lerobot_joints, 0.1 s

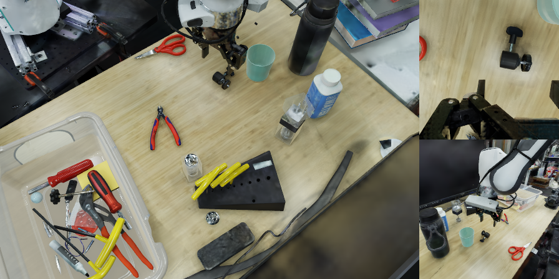R joints 40 23 -17 -126 14 146 94, 508 213 97, -4 1 -100, 99 11 -3, 75. Camera 890 -225 823, -31 33 -89, 73 69 1
{"j1.pos": 39.6, "j2.pos": 22.6, "j3.pos": -16.7, "j4.pos": -125.5, "j5.pos": 13.8, "j6.pos": 146.1, "j7.pos": 94.3, "grip.pos": 85}

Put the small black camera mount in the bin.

{"j1.pos": 42.4, "j2.pos": 26.2, "j3.pos": -17.9, "j4.pos": -124.1, "j5.pos": 14.9, "j6.pos": 149.4, "j7.pos": 103.8, "grip.pos": 86}
